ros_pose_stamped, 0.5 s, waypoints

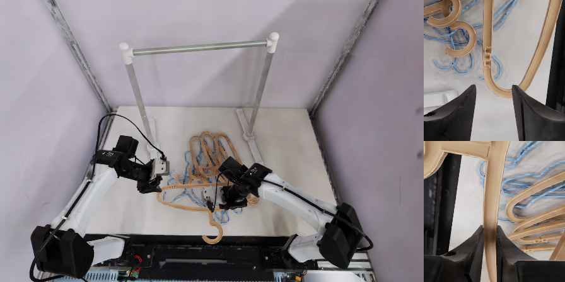R 160 -84 139, -11 38 -92, 97 26 -1, 12. L 223 183 182, 7 -70 -71, -100 -9 0, 42. Camera -116 -4 958, 57 0 -82, 1 -100 1
right_pose: {position: {x: 0.1597, y: -0.0839, z: 0.1387}, orientation: {x: -0.598, y: -0.776, z: -0.118, w: 0.164}}
right_gripper: {position: 0.0122}
left_pose: {position: {x: 0.2232, y: 0.1826, z: 0.1822}, orientation: {x: 0.684, y: -0.623, z: 0.283, w: 0.255}}
left_gripper: {position: 0.0417}

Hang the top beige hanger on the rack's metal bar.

right_pose: {position: {x: 0.1571, y: -0.0822, z: 0.1511}, orientation: {x: -0.583, y: -0.784, z: -0.126, w: 0.174}}
right_gripper: {position: 0.0000}
left_pose: {position: {x: 0.2234, y: 0.1825, z: 0.1822}, orientation: {x: 0.683, y: -0.623, z: 0.283, w: 0.255}}
left_gripper: {position: 0.0420}
